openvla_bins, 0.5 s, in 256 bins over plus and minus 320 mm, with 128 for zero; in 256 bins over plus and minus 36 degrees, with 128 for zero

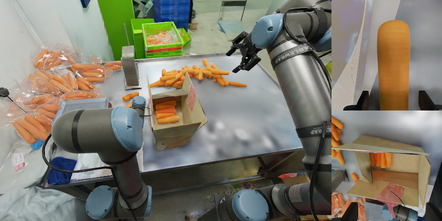R 273 -198 651, -44 43 79, 12 90 -42, 88. L -219 160 1056, -26 68 69, -28 -73 62, 68. Camera 935, -1 -64 -77

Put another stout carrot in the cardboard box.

128 128 128 128 128 128 254 128 128 128 128 128 128 0
